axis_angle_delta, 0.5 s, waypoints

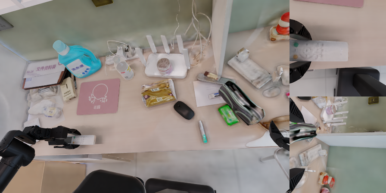R 375 -437 221, 89 38 -27, 40 -92 1, 94. L 252 441 72, 3 -26 -96, -100 -8 -1, 46. Camera 160 -202 939, 34 31 -89, 11 -95 -29

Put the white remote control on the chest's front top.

left position: -0.9 5.5 -4.9; rotation: 0.16 0.25 0.96 1.1; gripper: 0.1
